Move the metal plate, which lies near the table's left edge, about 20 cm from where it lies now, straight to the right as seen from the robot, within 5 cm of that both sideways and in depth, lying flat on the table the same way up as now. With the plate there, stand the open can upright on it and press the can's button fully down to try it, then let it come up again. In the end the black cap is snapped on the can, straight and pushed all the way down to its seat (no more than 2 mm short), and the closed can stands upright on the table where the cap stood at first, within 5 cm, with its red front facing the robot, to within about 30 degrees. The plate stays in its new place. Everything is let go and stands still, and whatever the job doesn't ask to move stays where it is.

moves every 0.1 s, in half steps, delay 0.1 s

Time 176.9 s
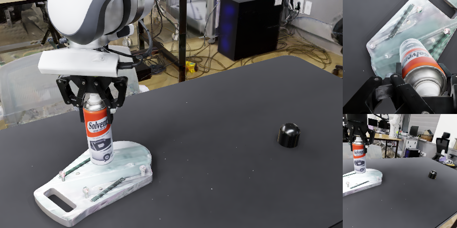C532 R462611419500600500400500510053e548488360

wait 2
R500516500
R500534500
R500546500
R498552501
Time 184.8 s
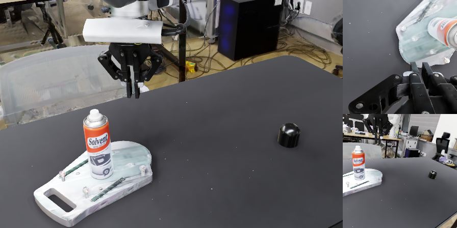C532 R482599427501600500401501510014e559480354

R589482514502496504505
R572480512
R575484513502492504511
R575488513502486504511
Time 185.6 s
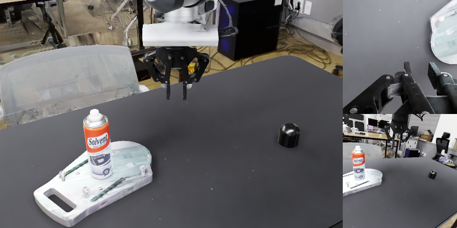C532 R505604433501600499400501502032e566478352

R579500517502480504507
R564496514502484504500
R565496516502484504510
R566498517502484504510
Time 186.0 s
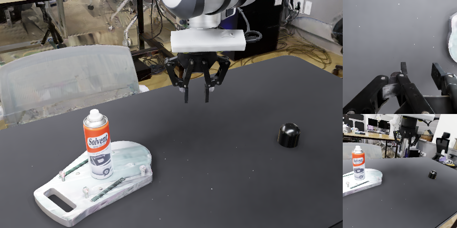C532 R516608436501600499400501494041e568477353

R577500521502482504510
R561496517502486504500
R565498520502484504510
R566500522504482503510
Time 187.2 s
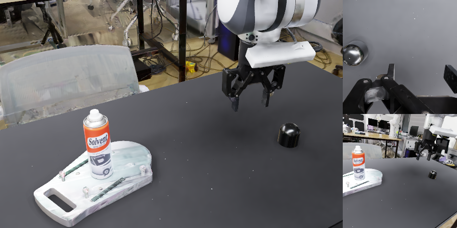C532 R548618444501600499404500471073e574478358

R570516533503480501508
R556508529503484501500
R560512532501486502506
R563512534502488504506
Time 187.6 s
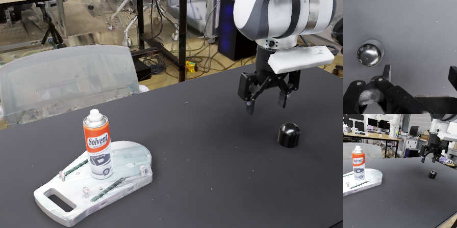C532 R558622446501600499407500464083e576480361

R570514538502488504505
R558510537504490503500
R551508536503492501500
R539506536
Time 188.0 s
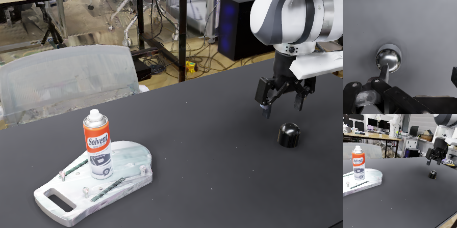C532 R569627448500600499409500459088e578481365

R532502535
R528500535
R525498534
R521496532
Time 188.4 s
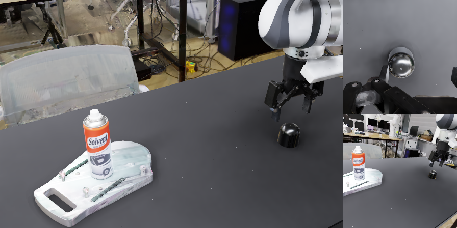C532 R574629450501600499409500458088e579483368

R518494529
R515492528
R515492528
R515490528
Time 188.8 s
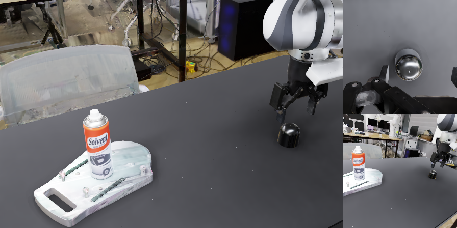C532 R577631451501600499409500458088e580484369

R510488528
R505488527
R502486526
R499484523
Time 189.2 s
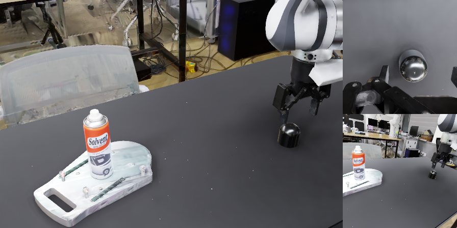C532 R579632452501600499409500458088e580484370

R499484523
R499484523
R499486519
R499490512
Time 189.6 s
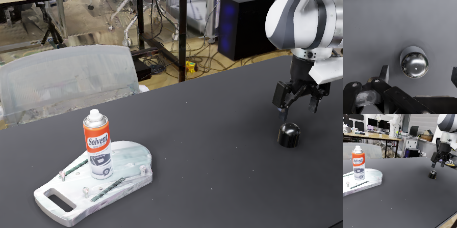C532 R579631454500600500409500458088e580484370

R499494503
hold
R499500494
R500500496
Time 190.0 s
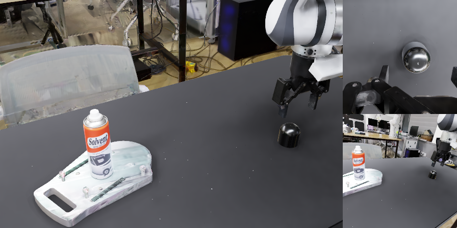C532 R579630455500600501409500458088e580484370

hold
hold
hold
hold
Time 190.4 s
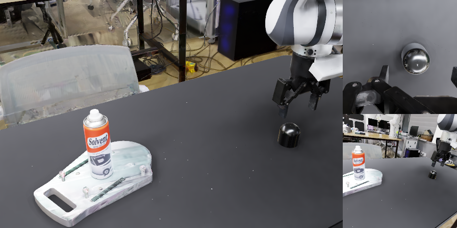C532 R579630455500600500409500458088e580485371

R496530502
R493558504
R491564505
R489580510
R490584515
R490580515
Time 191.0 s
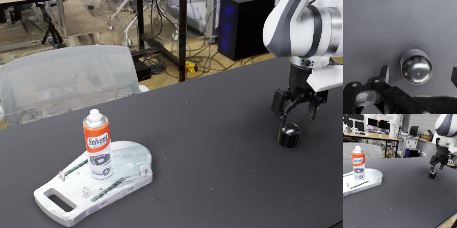C532 R579638454500600498409499458088e579488375

R490574515
R490550515
R491530514
R490512512
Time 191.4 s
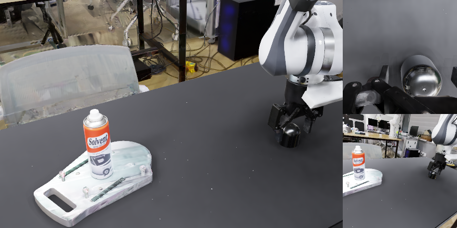C532 R579648454501600498409500458088e578494382

R492502511
R491500509
R492500506
R493502504504500503460
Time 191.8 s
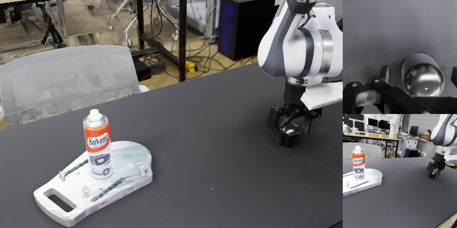C532 R578648455501600498409500457088e578495383

R496502500503502501460
R499504498501502502460
R503504496500502500460
R502502495500500500460
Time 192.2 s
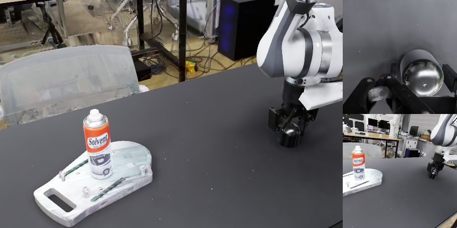C532 R578648456500600500409500458061e579495383

R500500496500500500460
R500500496500500500460
R500500496500500500460
R500500496500500500460
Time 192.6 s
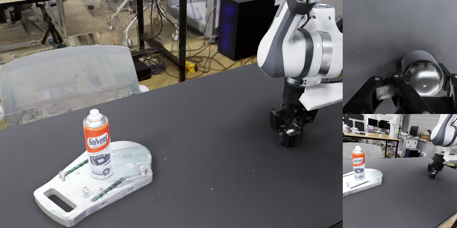C532 R578648456500600500409500458052e579495383

R500500496
R500500496
R500500496
R500500496
R497462495
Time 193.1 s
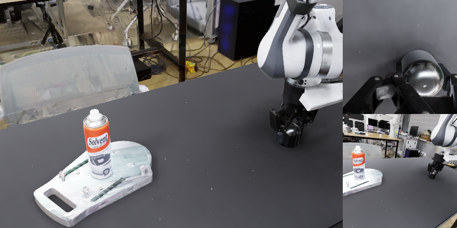C532 R578648456500600500409500458052e579494382

R494426494
R474392489
R452366482
R431374473
R418394464
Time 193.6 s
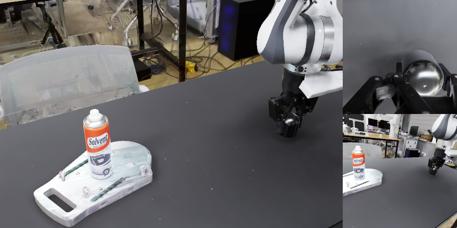C532 R574638456498600501410499457052e579489377

R416416461
R419432462
R422440464497502495490
R424440468497502495490
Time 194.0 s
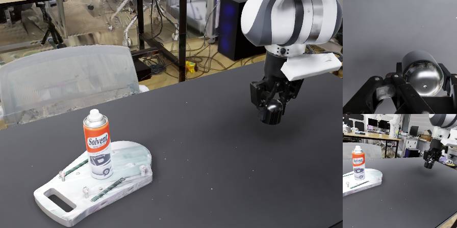C532 R561627451497600501410498457052e576483367

R425438469499504494490
R424436472499504494490
R426436471499504494490
R424436472499504494490
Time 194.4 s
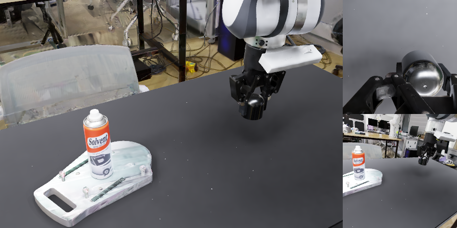C532 R548621447497600500410497456052e574480361

R426436471499504494490
R425436474501504493490
R426434476501504493490
R424434477501504493490
